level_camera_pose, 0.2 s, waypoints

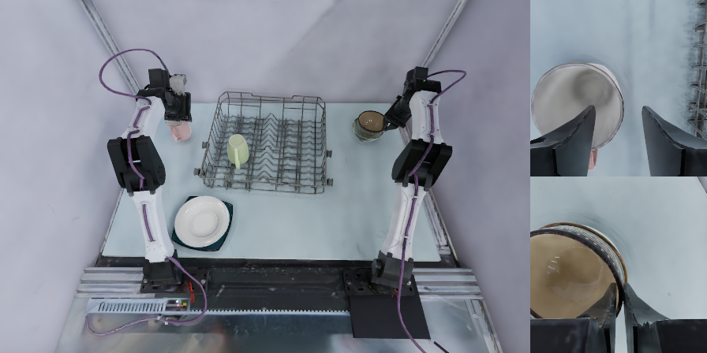R 446 757 661, 11 92 38, 75 18 -64, 5. L -330 734 701, 7 78 63, 99 -1 -10, 42. Camera 855, -2 86 51, 100 2 0
R611689415511592538575518436005 L418684425507578563599499490042

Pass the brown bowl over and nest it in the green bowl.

R610691416511592539576518437000 L418686426506579561600499491042
